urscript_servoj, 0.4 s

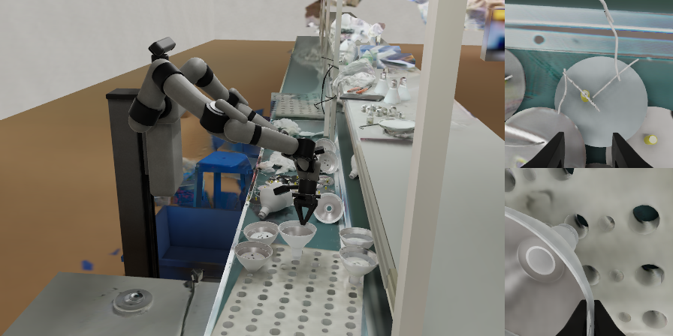R joints -62 28 -61 -52 -46 -52 -74, 498 -267 157, -8 -33 -94, 33 88 -34, 4. L joints -34 45 -47 -62 69 15 5, 555 378 63, 67 4 -74, 5 -100 0, 27. Camera 482 -1755 879, -9 93 -34, 100 10 0
servoj([-1.0741, 0.4916, -1.0699, -0.9097, -0.7980, -0.8989, -1.2913]) # right
rq_move(244) # right
servoj([-0.5847, 0.7779, -0.8166, -1.0783, 1.1978, 0.2667, 0.0920]) # left
rq_move(180) # left

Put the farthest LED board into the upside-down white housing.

servoj([-1.0488, 0.4863, -1.0292, -0.8766, -0.8367, -0.9384, -1.2498]) # right
rq_move(255) # right
servoj([-0.5807, 0.6694, -0.7442, -0.9195, 1.1117, 0.2610, 0.0215]) # left
rq_move(178) # left
